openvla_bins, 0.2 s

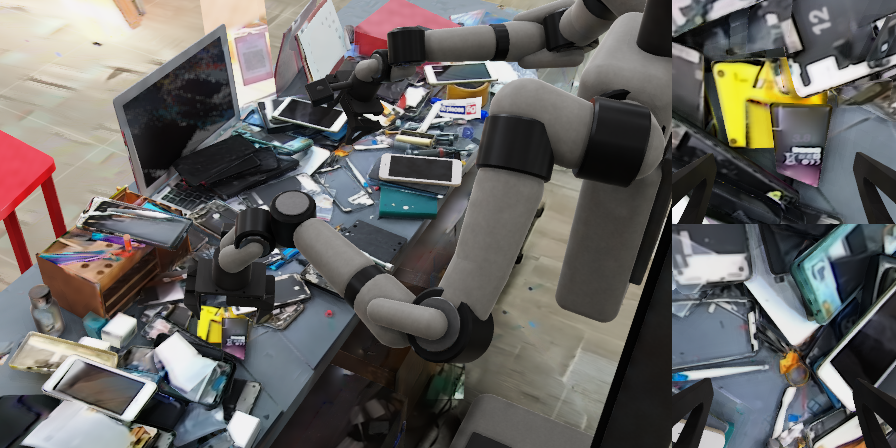R 10 -196 1604, -38 55 74, -38 -82 42, 89. L -167 140 1296, -14 69 71, 99 8 12, 86. Camera 1002, 0 -76 -65

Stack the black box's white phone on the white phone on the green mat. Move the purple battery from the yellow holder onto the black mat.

125 117 138 118 141 152 255 128 128 128 128 128 128 246
